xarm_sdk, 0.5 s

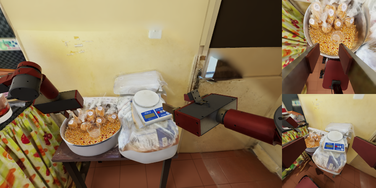R 450 -123 424, 81 50 -32, 53 -85 0, 92. L 567 326 269, 36 -2 -93, 16 -98 8, 37. Base. Camera 88 -1 697, 84 0 -55, -1 -100 -1
right.set_servo_cartesian([450.0, -122.5, 424.2, -180.0, -71.4, 31.7])
right.set_gripper_position(848)
left.set_servo_cartesian([567.3, 326.2, 268.6, 175.0, -20.5, 11.0])
left.set_gripper_position(340)
base.move(0.0, 0.0, 0.0)

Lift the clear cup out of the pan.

right.set_servo_cartesian([499.0, -4.3, 389.0, -180.0, -71.7, 40.9])
left.set_servo_cartesian([588.8, 312.0, 200.4, 169.7, -15.3, 24.1])
left.set_gripper_position(331)
base.move(-0.1, 0.0, 0.0)
